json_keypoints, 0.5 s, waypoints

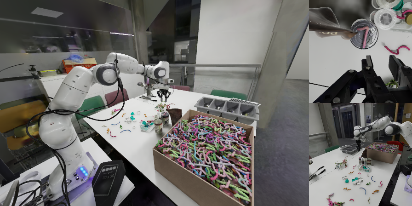R 734 -75 238, -3 3 -100, -32 95 3, 31. Camera 6 -647 641, 66 63 -41, 66 -74 -7
{"arm": {"points": [737.3, -77.9, 357.5, 741.7, -98.9, 236.8, 725.7, -50.8, 238.5]}}

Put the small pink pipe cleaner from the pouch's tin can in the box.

{"arm": {"points": [745.0, -78.5, 296.8, 752.0, -103.1, 176.9, 736.5, -55.0, 176.8]}}
